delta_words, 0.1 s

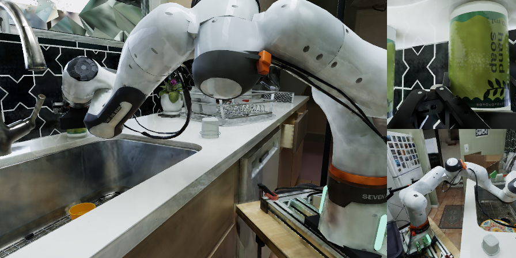R -418 132 923, -44 44 78, -88 -1 -48, 66. Camera 459, 0 20 98, 100 0 0

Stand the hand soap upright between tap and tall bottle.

R left 6 up 6 away 2 tipaway 1 ccw 1 close 40
